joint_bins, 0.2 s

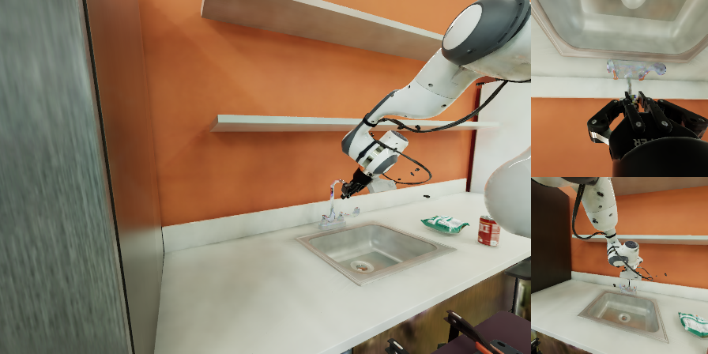R joints -49 27 34 -114 44 174 -74, 700 -232 283, 67 6 -74, -10 100 0, 28. Camera -49 456 513, 92 -37 -13, -38 -93 -4

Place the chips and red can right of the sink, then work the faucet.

136 125 124 124 128 134 138 81
